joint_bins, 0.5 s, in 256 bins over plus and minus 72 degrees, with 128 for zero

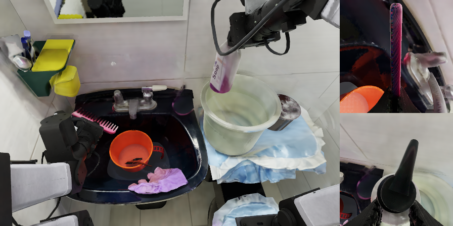R joints 12 84 88 -52 2 3, 385 -150 383, 65 11 -75, 15 -99 -1, 28. L joints 9 73 8 35 10 -54, 310 242 163, 87 -6 -50, 40 -52 76, 6. Camera -52 52 667, 61 -6 -79, -8 -100 1

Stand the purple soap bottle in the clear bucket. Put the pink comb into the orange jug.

117 121 123 127 126 127 0 128 121 126 121 137 155 0
